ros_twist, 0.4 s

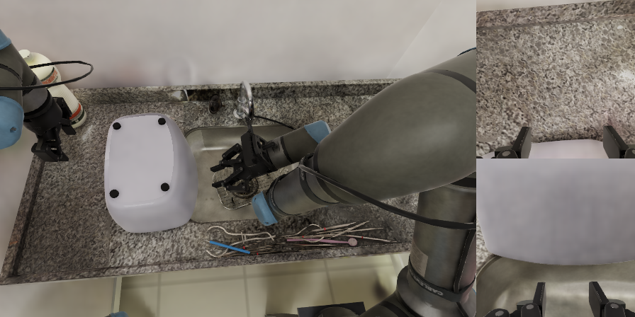R 418 -48 35, -4 84 -54, 100 5 0, 44. L 475 306 146, 0 5 -100, 100 -5 0, 69. Camera 97 -49 760, 46 -8 -89, -8 -100 5

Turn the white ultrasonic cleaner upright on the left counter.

right_twist: {linear: {x: 0.047, y: 0.046, z: -0.069}, angular: {x: 0.08, y: 0.01, z: 0.05}}
right_gripper: {position: 0.043}
left_twist: {linear: {x: -0.064, y: 0.036, z: 0.078}, angular: {x: 0.09, y: -0.01, z: 0.12}}
left_gripper: {position: 0.070}
